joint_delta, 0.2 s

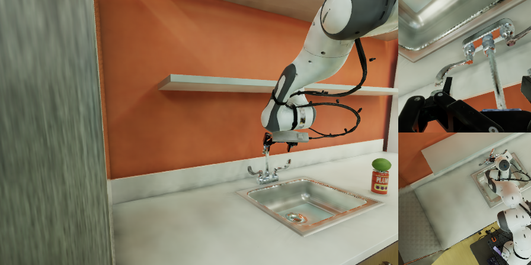R joints 12 29 -30 -113 14 171 7, 704 -235 184, 46 -30 -84, 54 84 0, 83. Camera -12 489 396, 91 -40 -12, -40 -92 -2

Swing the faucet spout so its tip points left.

R656569355535486434703501
